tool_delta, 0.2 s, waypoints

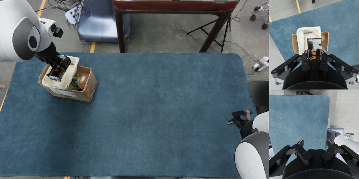R 329 546 60, 1 100 1, 2 1 -100, 85. L -324 597 362, 0 100 -1, 97 0 -25, 43. Camera 867, 0 92 39, 100 0 0

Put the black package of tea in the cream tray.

R500500500 L505495500500501498460
